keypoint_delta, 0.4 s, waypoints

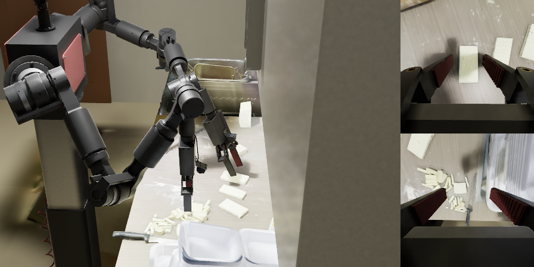R -34 968 1346, 1 100 2, -4 2 -100, 86. L 129 1067 1688, 41 90 -16, -38 1 -92, 61. Camera 1111, 0 48 88, 100 0 0

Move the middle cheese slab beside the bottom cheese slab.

R500500500500500500500500500 L543485600462507492503502479
